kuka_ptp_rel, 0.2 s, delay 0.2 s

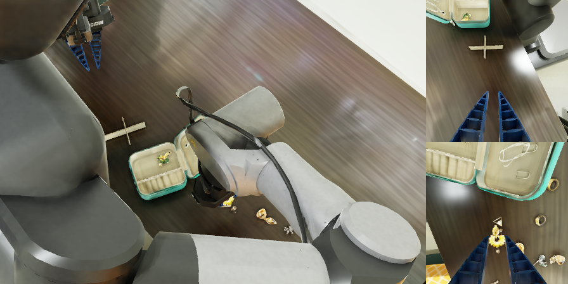R joints -64 -49 85 -113 121 -70 90, 265 -108 61, 0 4 -100, 100 -6 0, 25. L joints -14 74 -31 -105 -81 -69 4, 224 268 104, -18 -47 -86, -94 34 0, 15. Camera 32 -357 955, 28 35 -89, 78 -62 0

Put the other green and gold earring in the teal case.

R: PTP_REL {A1 -0.23, A2 3.43, A3 0.88, A4 -0.96, A5 1.15, A6 -0.70, A7 -0.12}
R: GRIP(18.5)
L: GRIP(15.9)
